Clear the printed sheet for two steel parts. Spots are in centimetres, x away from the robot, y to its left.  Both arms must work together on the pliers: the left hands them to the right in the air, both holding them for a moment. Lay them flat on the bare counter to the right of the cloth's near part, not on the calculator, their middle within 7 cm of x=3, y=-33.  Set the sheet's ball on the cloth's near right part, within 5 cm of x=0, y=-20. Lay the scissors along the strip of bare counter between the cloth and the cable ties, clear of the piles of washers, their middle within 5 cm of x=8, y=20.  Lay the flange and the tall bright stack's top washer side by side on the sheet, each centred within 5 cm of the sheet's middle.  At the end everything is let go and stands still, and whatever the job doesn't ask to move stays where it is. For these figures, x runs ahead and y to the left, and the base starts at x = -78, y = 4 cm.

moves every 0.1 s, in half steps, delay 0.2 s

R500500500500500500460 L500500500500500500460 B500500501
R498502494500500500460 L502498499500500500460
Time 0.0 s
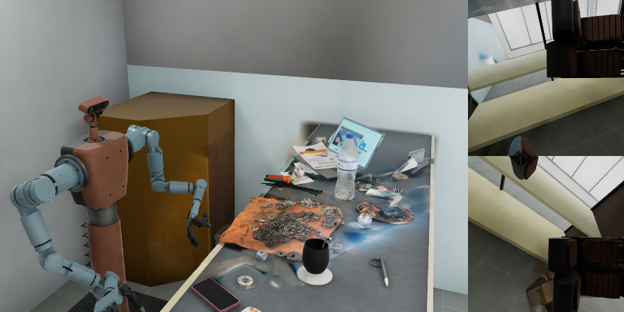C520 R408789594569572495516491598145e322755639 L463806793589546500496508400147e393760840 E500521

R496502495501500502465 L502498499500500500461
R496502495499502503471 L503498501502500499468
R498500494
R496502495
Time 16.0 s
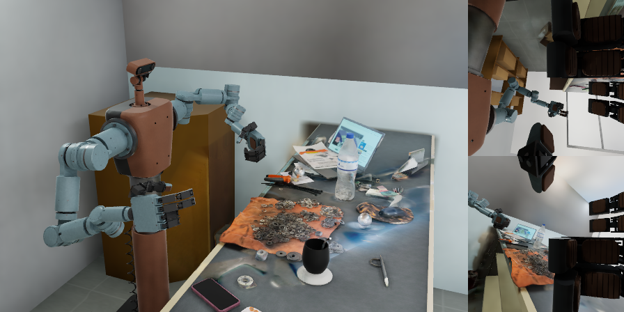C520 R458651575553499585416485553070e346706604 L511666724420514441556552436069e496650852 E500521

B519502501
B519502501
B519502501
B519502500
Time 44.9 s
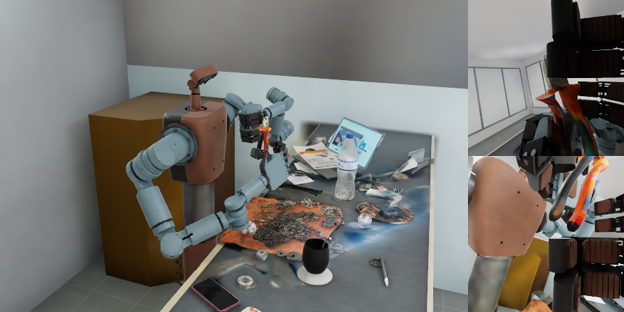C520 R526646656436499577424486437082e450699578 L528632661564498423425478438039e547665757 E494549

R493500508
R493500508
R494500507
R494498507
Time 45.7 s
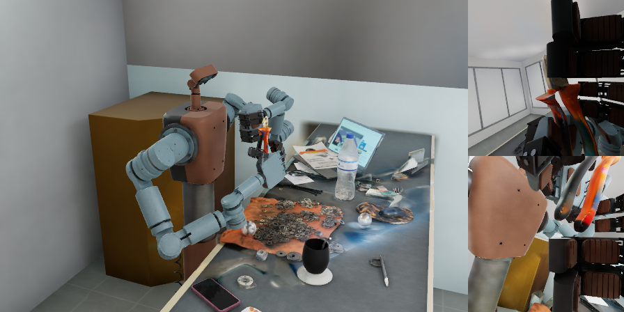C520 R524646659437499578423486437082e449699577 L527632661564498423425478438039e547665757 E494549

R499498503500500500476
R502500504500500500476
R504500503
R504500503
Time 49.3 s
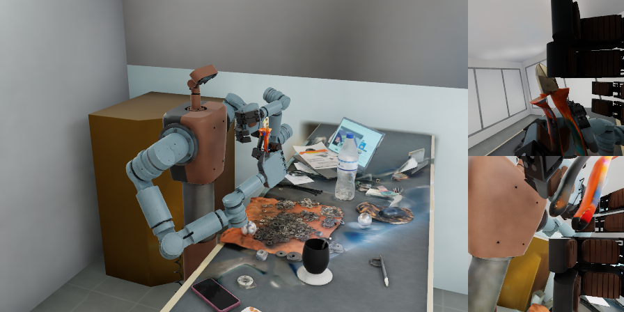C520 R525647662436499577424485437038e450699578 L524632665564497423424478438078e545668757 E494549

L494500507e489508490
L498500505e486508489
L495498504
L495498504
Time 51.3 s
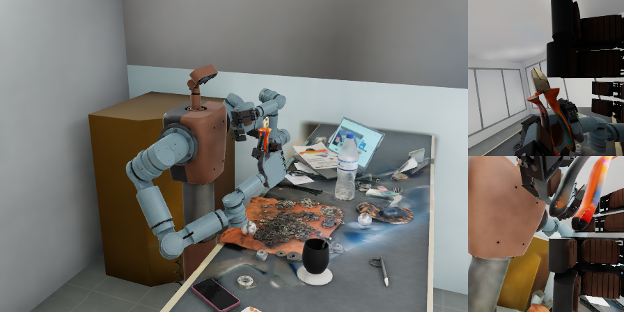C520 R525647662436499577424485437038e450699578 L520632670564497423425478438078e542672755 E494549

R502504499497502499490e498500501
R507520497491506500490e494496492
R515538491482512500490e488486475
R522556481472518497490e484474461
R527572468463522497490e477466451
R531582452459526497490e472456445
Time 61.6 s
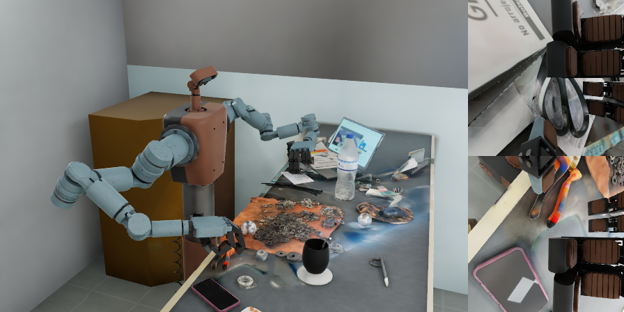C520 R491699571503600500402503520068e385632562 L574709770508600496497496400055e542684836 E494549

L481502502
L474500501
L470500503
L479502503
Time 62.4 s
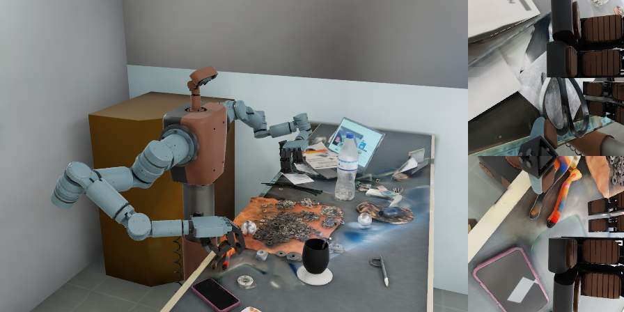C520 R491699571503600500402503520068e385632562 L564708770508600496497496400054e535684845 E494549

L486490502
L489480501
L492476502
L496484500
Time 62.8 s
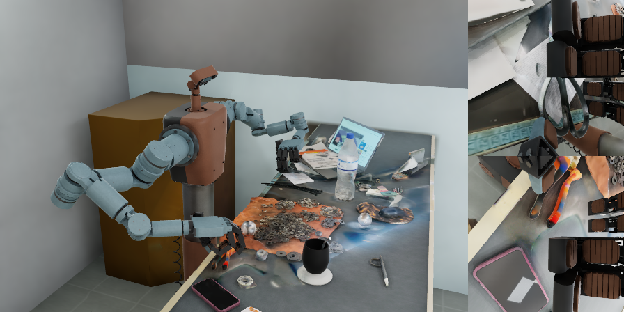C520 R491699571503600500402503520068e386632562 L561706770508600496498496400054e532683849 E494549

L496484500
L492476502
L492476502
L494486501
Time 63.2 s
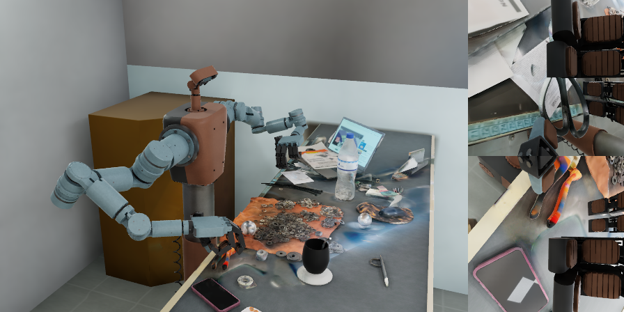C520 R491699571503600500402503520068e386632562 L559702770508600496498496400054e532680851 E494549

L498496501
hold
hold
hold
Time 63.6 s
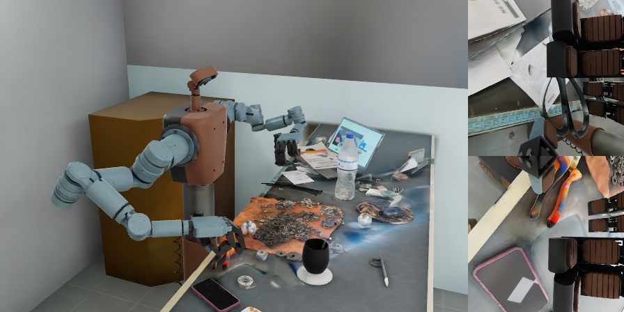C520 R491699571503600500402503520068e386632562 L558699770508600496497496400054e532678853 E494549

L498500496e500502500
L500500487498498501500e503502496
L503498474496496502500e506502493
L505496463495496504500e510504489
L506496451494496505500e515504484
L505494440493496508500e517502481
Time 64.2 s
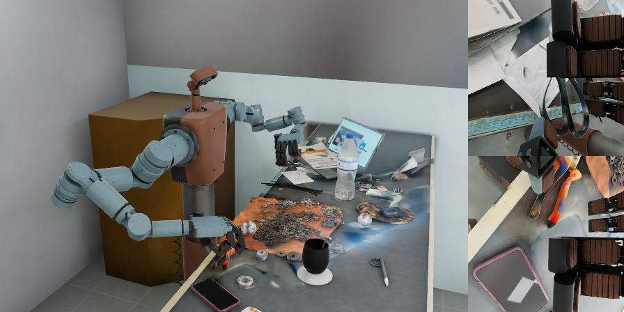C520 R491699571503600500402503520068e386632562 L559698766507600495500495400054e532678852 E494549

L502490433494496507500e521500479
L498490426495496504500e521498479
L493490424495496504500e522496476
L489490424495498504500e524492476
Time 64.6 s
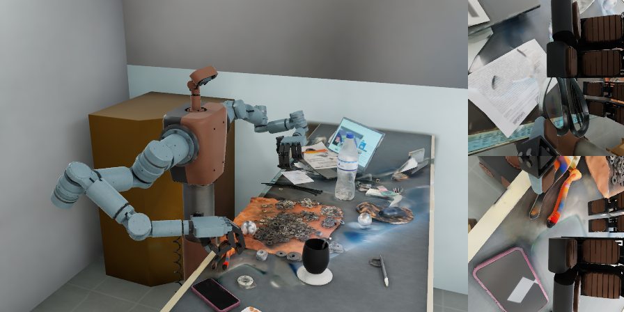C520 R491699571503600500402503520068e386632562 L560697753502600491504490401054e536678847 E494549

L484492424e528488474
L479492426500500500500e529484473
L474496430e528480476
L473500438503500496500e528476476
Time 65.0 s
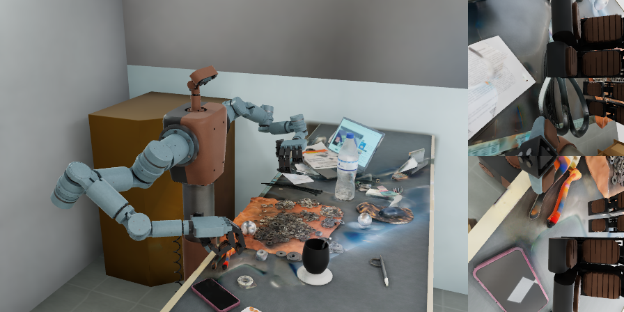C520 R491699571503600500402503520068e386632562 L557695734500599489507489401054e543675841 E494549

L473502447506500495500e527474478
L473504455506502495500e526472479
L475508465506502493500e523470483
L478510473505502491500e519472484
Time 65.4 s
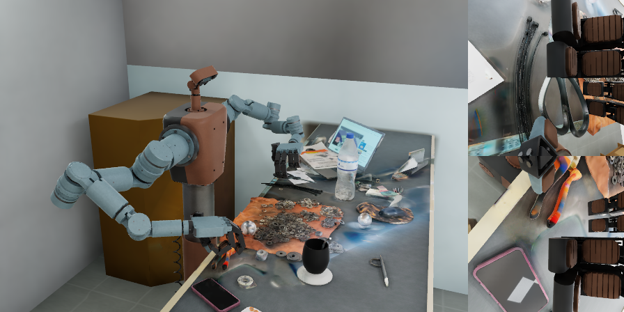C520 R491699571503600500402503520068e385632562 L552695723502600492507492401053e548671837 E494549

L484510479506500493500e516474488
L485512487506500495500e513478490
L489508492504502494500e510484493
L495504494e505492496
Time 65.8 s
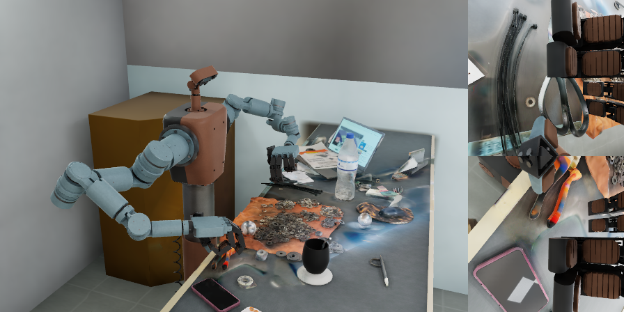C520 R491699571503600500402503520068e385632562 L547698717507600496506495400053e552665834 E494549

Le502498499
hold
hold
hold
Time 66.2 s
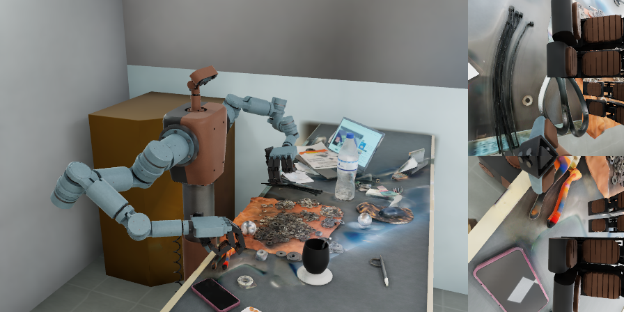C520 R491699571503600500402503520068e385632562 L546698716509600497505497400053e553663833 E494549

hold
L497512499
L496524497
L496528495
L496528495
L494528496
L496528495
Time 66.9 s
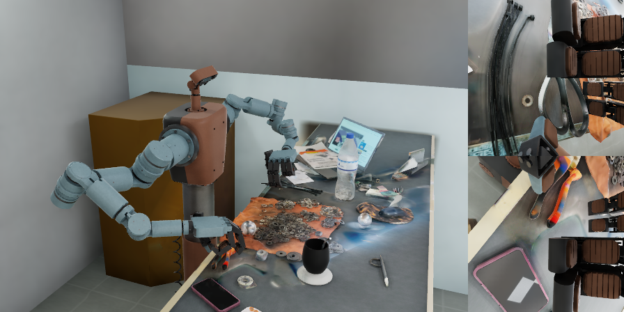C520 R491699571503600500402503520068e385632562 L546703716509600497505496400053e552666832 E494549

L497530499e489530496
L498528501e488528499
L497520499
L498508501501500502528
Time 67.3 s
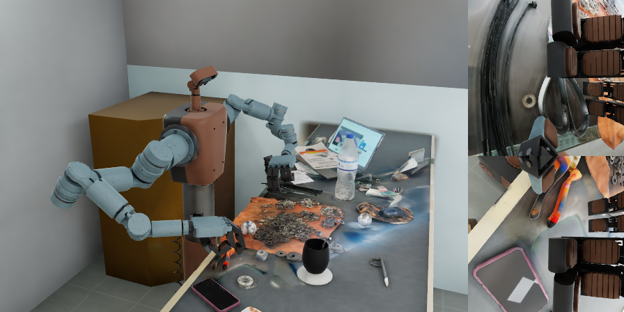C520 R491699571503600500402503520068e385632562 L545709715509600497505497400053e551670831 E494549

L500502500500500500528
L500498500500500500523
L500494500500500500514
L500484500500500500507
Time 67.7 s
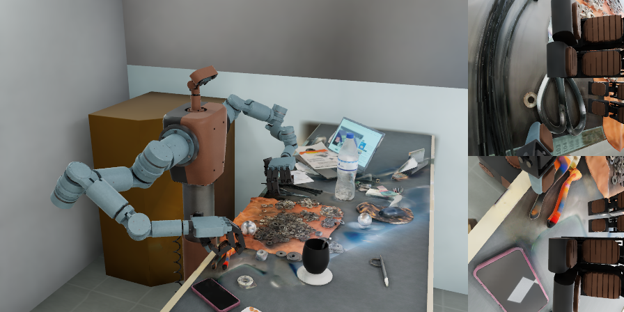C520 R491699571503600500402503520068e385632562 L545710715509600497505497400072e551672831 E494549

L500476500
L502480499
L502480499
L500476500
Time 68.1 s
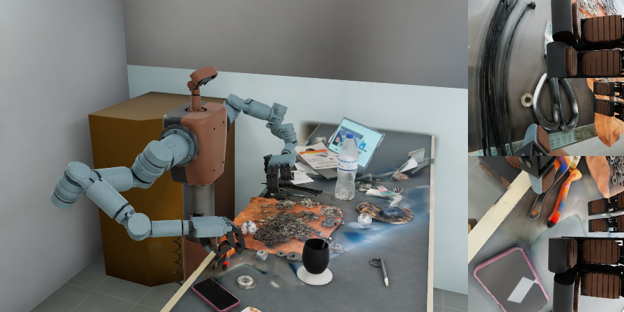C520 R491699571503600500402503520068e385632562 L545707715508600497505497400081e551670831 E494549

L500480500
L500478500
L500474500
L502480499
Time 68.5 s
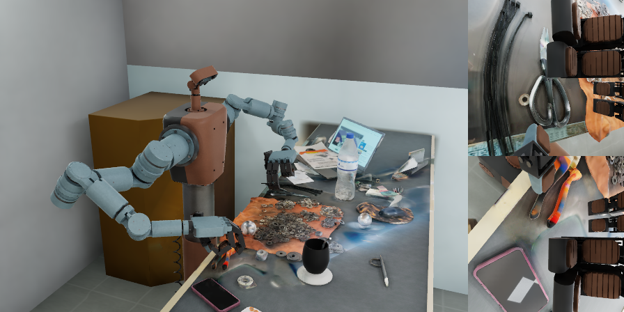C520 R491699571503600500402503520068e385632562 L545702715508600497505497400081e552667832 E494549

L500492500e496508502
L500500500e495512503
hold
hold
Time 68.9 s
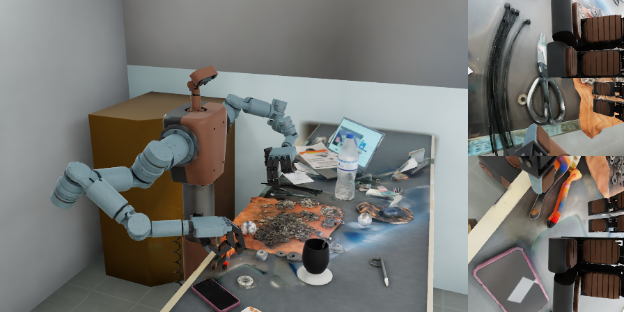C520 R491699571503600500402503520068e385632562 L545698715508600497505497400081e553665832 E494549

hold
L505502511e497498508
L521508536504498500500e490490525
L542514566510494502500e482480542
L554512596512492503500e472470557
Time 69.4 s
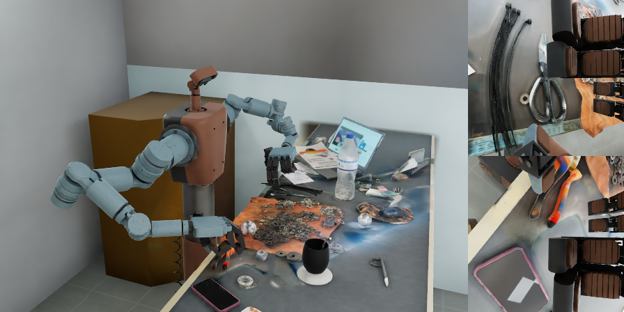C520 R490699571503600500402503520068e385632562 L546699717508600498505497400082e552665834 E494549

L560502622512492503500e460462570
L558486636508492503500e450454572
L549468641505492502500e443450571
L539452639501492497500e438448565
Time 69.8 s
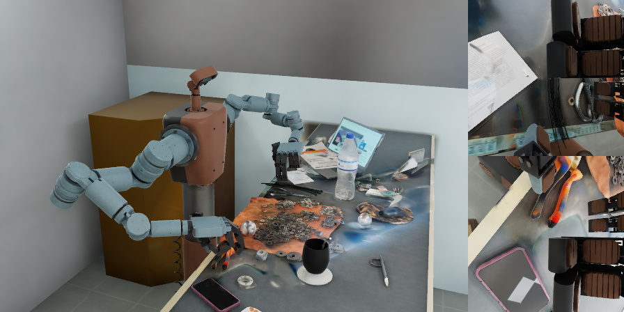C520 R490699571503600500402503521068e385632562 L557700739506600506509505401082e545658846 E494549

L527442631495494494500e434446558
L514438619495494494500e435448546
L509440598496496491500e444456535
L503448572493498490500e457468525
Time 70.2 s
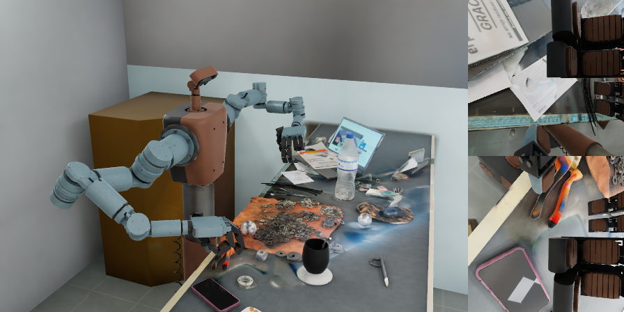C520 R490699571503600500402503521068e385632562 L563688768509599505512504401082e533647859 E494549

L502468541495498494500e474482515
L501490515e489492505
hold
hold
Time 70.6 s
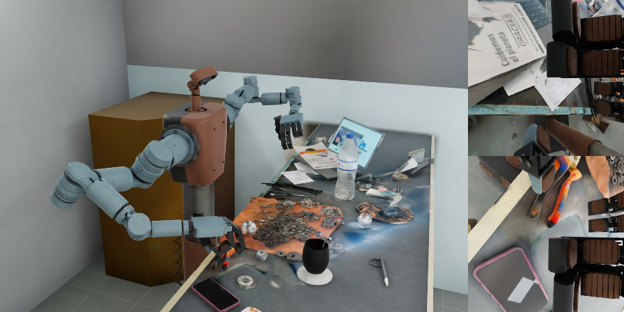C520 R491699571503600500402503520068e386632562 L564679781514599502515500401082e524641864 E494549

hold
hold
R522506472498504501500e512516488
R574510408496518500500e539546464
R614502367498528496500e561568451
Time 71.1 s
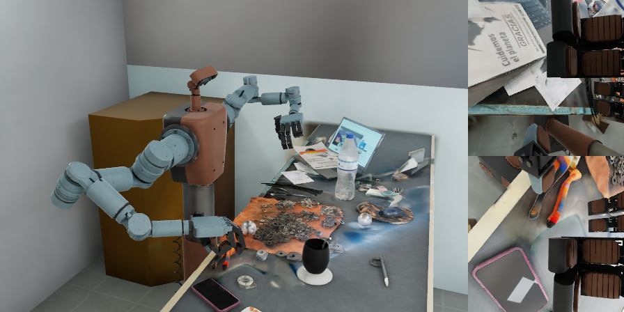C520 R491699570503600499402503521068e387633561 L564679781514599502515500401082e524641864 E494549

R597492396503522496500e555554463
R545492459501510497500e525524484
R509500496
hold
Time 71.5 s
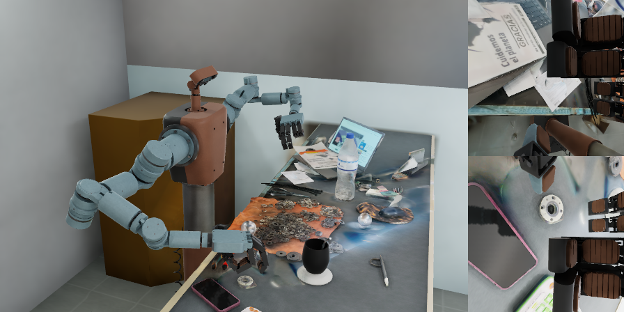C520 R509699548504600499407504536068e395642554 L564679781514599502515500401082e524641864 E494549

hold
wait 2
R496512497
R494522492
R494526492
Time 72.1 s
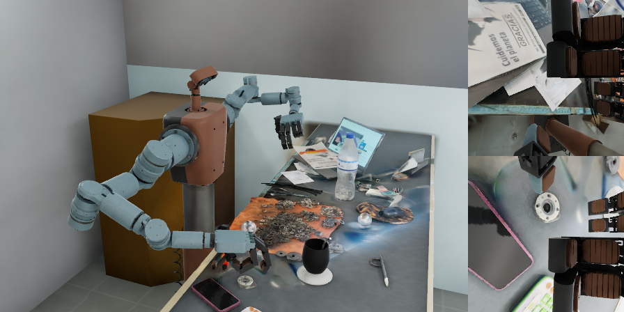C520 R510700548504600499407504537068e396643553 L564679782514599502515500401082e524641864 E494549

R493524494
R492526493
R492526493
R496526497
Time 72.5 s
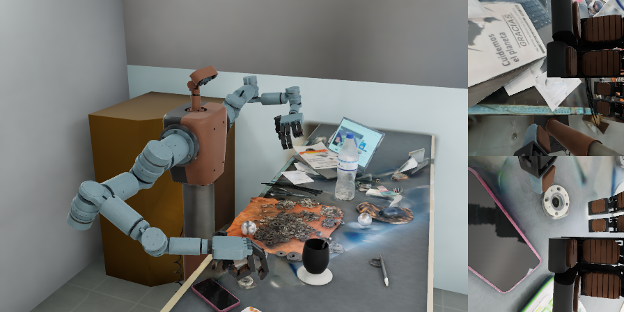C520 R508704546504600498407504537068e397644553 L564679782514599502515500401082e524641864 E494549

R499528498
R500530500
R501522502
R498510501500500500485
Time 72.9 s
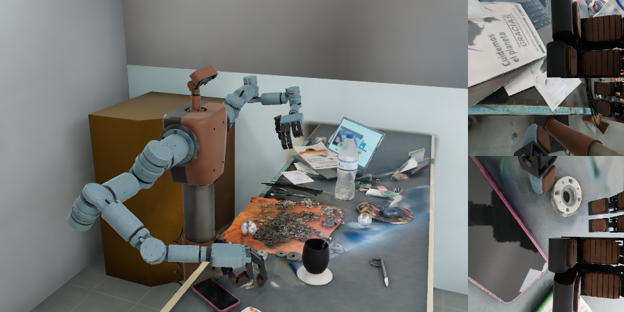C520 R507710545504600498407504537068e399645552 L564679782514599502515500401082e524641864 E494549

R500506500500500500485
R500506500500500500478
R500506500500500500482
R499504498
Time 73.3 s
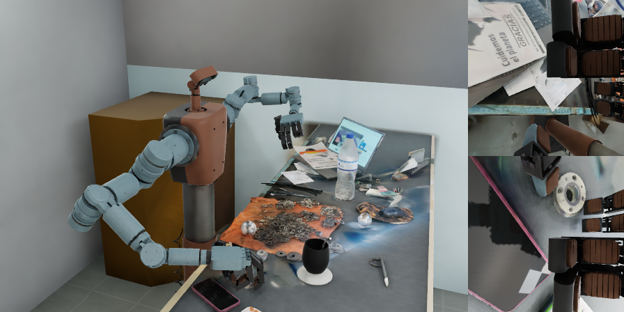C520 R508711546505600498407505537048e400646552 L564679781514599502515500401082e524641864 E494549

hold
R498492501
R498478501
R499474498
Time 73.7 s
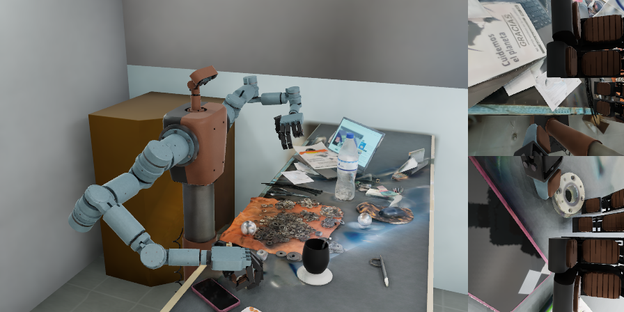C520 R508711546505600499407505537038e400646552 L564679781514599502515500401082e524641864 E494549

R501480497
R502482499
R500476500
R500472500
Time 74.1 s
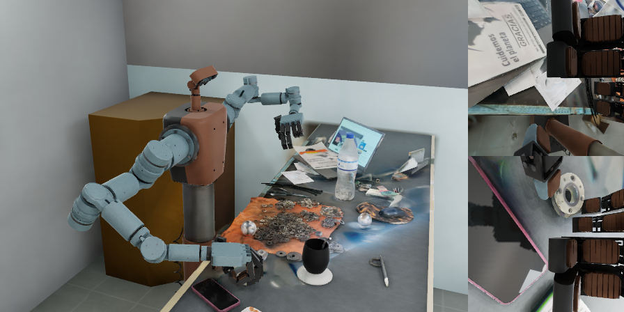C520 R508708546504600499407504537037e399645552 L564679782514599502515500401082e524641864 E494549

R500480500
R499482498
R499476498
R502472499
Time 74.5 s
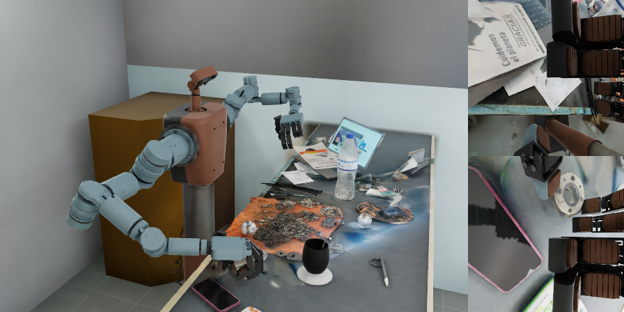C520 R508703546504600499407504537037e396643553 L564679782514599502515500401082e524641864 E494549

R502482499
R500482500
R500476500
R499472498
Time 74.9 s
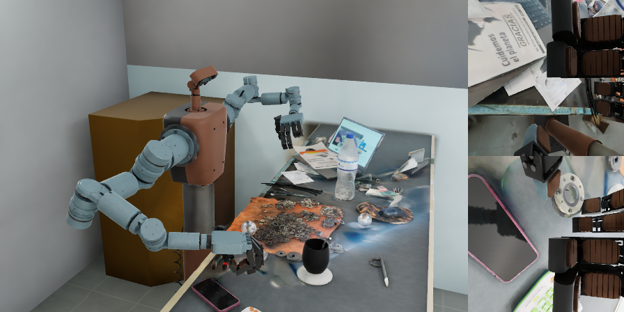C520 R508698546504600499407504537037e395642554 L564679782514599502515500401082e524641864 E494549

R500482500
R500494500
hold
hold
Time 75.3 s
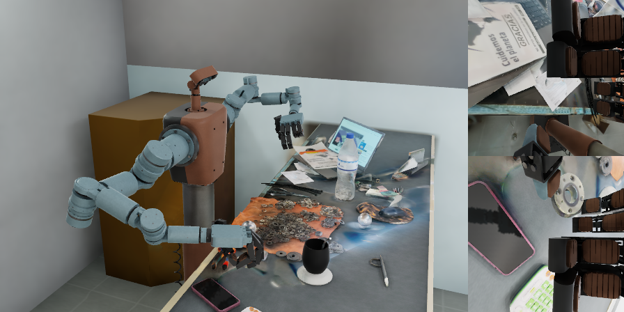C520 R508693546504600499407504537037e393641555 L564679782514599502515500401082e524641864 E494549

hold
R504500503500498500500e504504498
R515500517501494497500e508508494
R528498536501490493500e517514490
R541494554499486489500e525520486
R553490575500482487500e534528482
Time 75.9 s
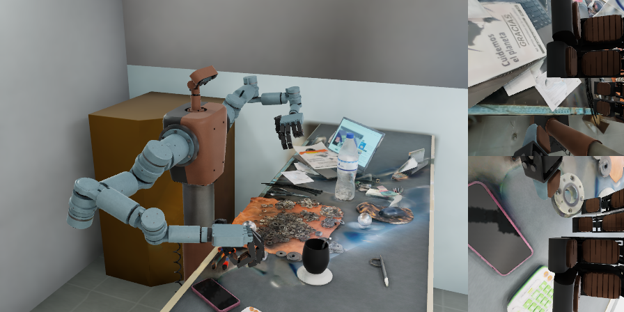C520 R509693548505600498406506535037e394642555 L564679781514599502515500401082e524641864 E494549

R559486592503478483500e542534480
R561478606506476480500e549542481
R563470619509476476500e554550483
R559462629510476473500e560558487
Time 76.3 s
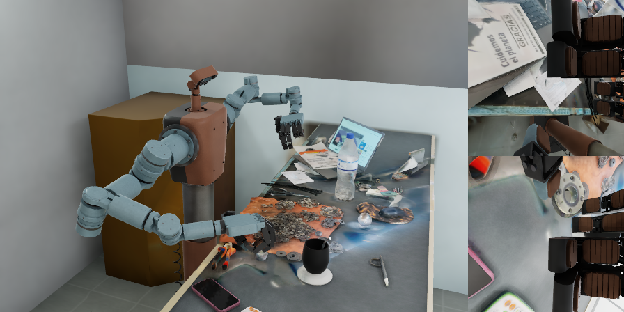C520 R520690564517598500404517521037e401648551 L564679781514599502514500401082e525641863 E494549

R554450634512476470500e564564494
R549436636517480465500e569572501
R540424631521484466500e569574510
R531412627526486466500e571580519
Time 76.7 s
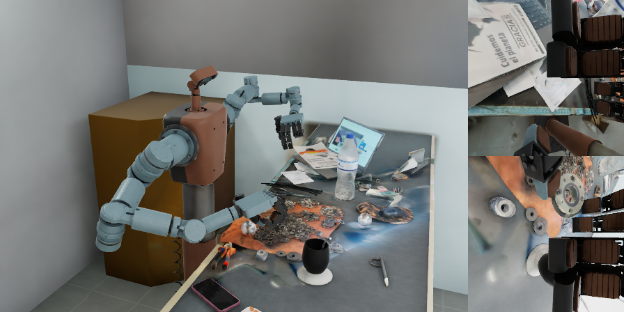C520 R533680592538592511407537507037e415661549 L564679781514599502514500401082e525641863 E494549

R522404611530492466500e570582531
R513398593536496468500e569584543
R507398576538500473500e565584553
R502400552542506476500e560582567
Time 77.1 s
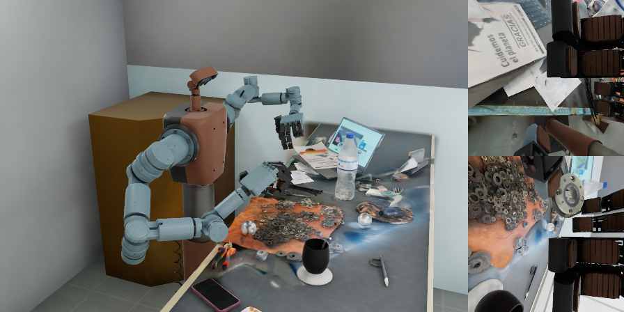C520 R540657619562572532422562512037e431680556 L564679781514599502514500401082e524641864 E494549

R501406530544508481500e556580577
R502416510547512487500e550574587
R501432493548514493500e544566594
R501448479548514499500e536560600
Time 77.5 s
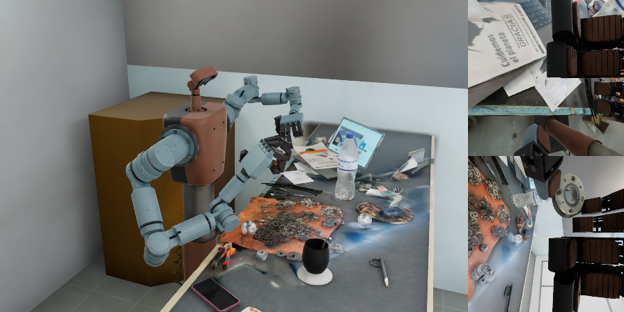C520 R541639625573552544433566534037e442694569 L564679781514599502514500401082e524641864 E494549

R505466469549514506500e530552605
R508486465547512511500e524542608
R509500467545508512500e516532605
R511516468541508516500e513522602
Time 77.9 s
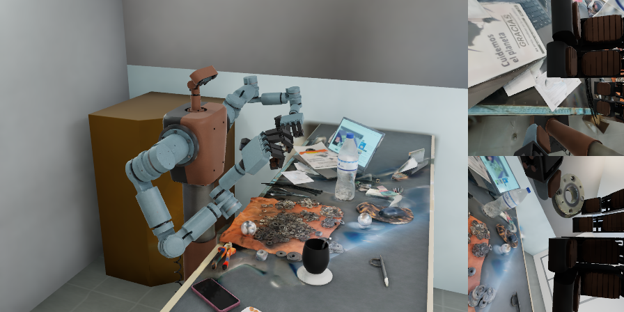C520 R543629620579537549439548563037e450706590 L564679781514599502514500401082e524641864 E494549

R511528473538506520500e510516601
R511534481536504521500e507508594
R511538486532502520500e503502587
R508538494528498518500e499498578
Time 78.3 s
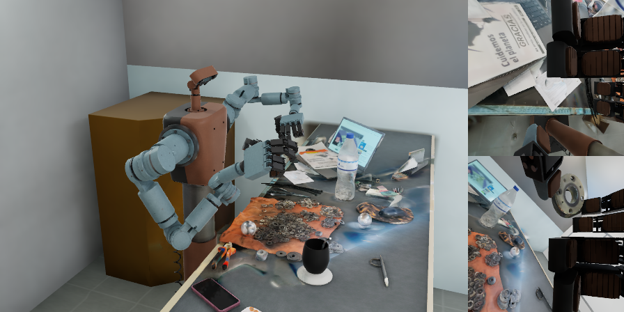C520 R545633613578532554439519577037e452711611 L564679781514599502514500401082e524641864 E494549

R506538499524498518500e498494565
R505534502518498516500e499494554
R504526505516498510500e498494543
R502520504512498507500e497494532
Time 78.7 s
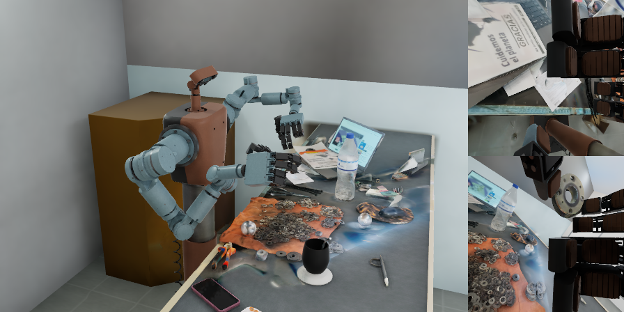C520 R547641611573533560438495578037e453710627 L564679781514599502514500401082e524641864 E494549

R502512504506498504500e500498518
R501504502e501500506
hold
hold
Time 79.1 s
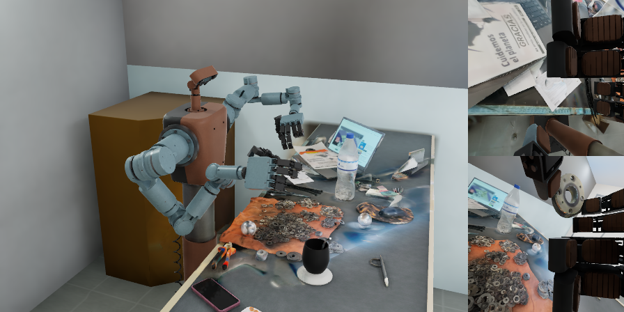C520 R547645612571531563438486577037e452709633 L564679781514599502514500401082e524641864 E494549

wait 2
B498505506
B496510512
B495514517
B494516519
B494517520
B494517521
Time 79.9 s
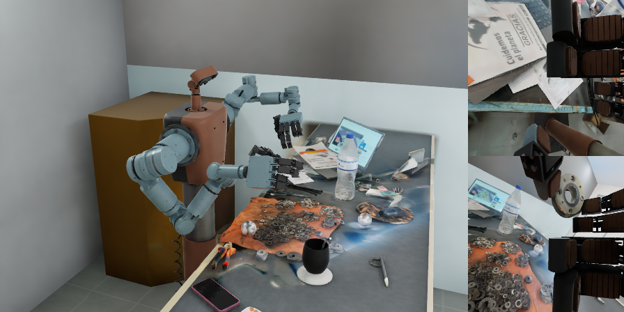C520 R549645616570531564436486576037e453709635 L563679785514599502516500401083e522641867 E494549

B493517521
B493517521
B493517521
B494517521
